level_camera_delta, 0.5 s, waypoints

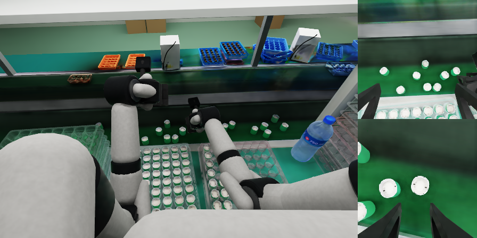R 57 604 548, -15 81 57, 97 1 25, 34. L -107 377 482, 1 66 75, 100 0 -1, 89. Base. Camera 673, -1 71 70, 100 2 0

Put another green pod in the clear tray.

R500500500500500500499 L500500500 B525500500
